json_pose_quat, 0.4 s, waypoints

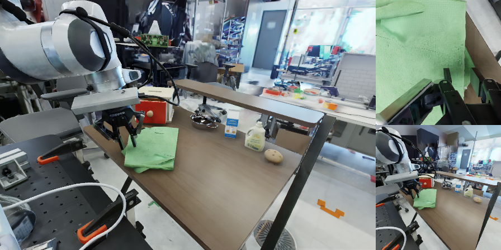R 453 79 27, 17 -11 -98, -82 53 -20, 32. Camera 240 -362 312, 66 63 -42, 71 -70 6
{"arm": {"position": [0.453, 0.079, 0.027], "rotation": [0.048, -0.474, 0.875, -0.088], "gripper": 0.032}}

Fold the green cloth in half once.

{"arm": {"position": [0.447, 0.082, 0.065], "rotation": [0.047, -0.477, 0.874, -0.088]}}
